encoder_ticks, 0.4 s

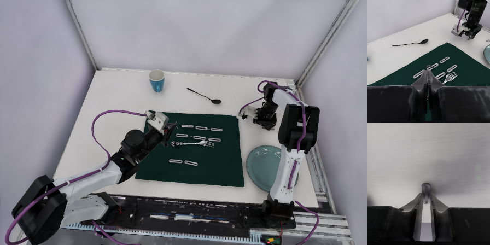R joints -6 130 99 -60 1 -86, 418 -384 13, -2 0 -100, 99 -16 -2, 12. L joints -40 64 26 38 -1 1, 289 64 220, 77 -64 -2, -64 -77 0, 1. Camera -162 28 930, 55 0 -84, 1 -100 1
1975,3524,3174,1364,2060,1065,12,1589,2777,2340,2476,2036,2054,1

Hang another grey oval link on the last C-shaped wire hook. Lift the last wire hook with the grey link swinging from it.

1962,3491,3184,1334,2017,1063,5,1589,2777,2340,2476,2036,2054,0
